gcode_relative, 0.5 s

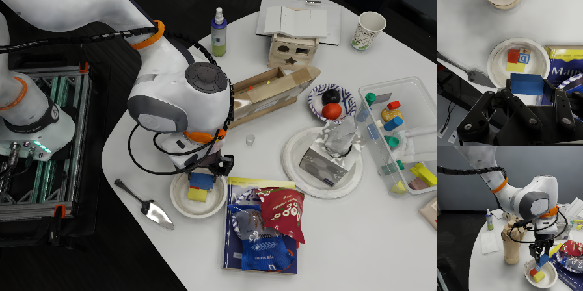R 444 -194 140, -7 -13 -99, 99 -15 -5, 58. Camera 468 -476 909, 3 43 -90, 100 -6 0

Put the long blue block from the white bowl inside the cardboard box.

G91 G1 X33.6 Y67.4 Z57.8 A-0.8 B1.2 C14.8 S36.7
